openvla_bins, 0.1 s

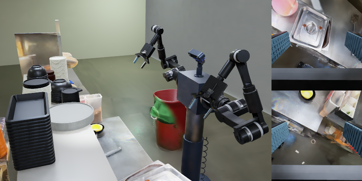R 16 -215 2205, -55 82 12, -68 -53 51, 84. L 310 119 1311, -54 83 11, -72 -53 46, 84. Base. Head 0 38. Camera 1063, 0 -94 -34

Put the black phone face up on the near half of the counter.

128 128 128 128 128 128 254 128 128 128 128 128 128 255 129 129 128 128 128
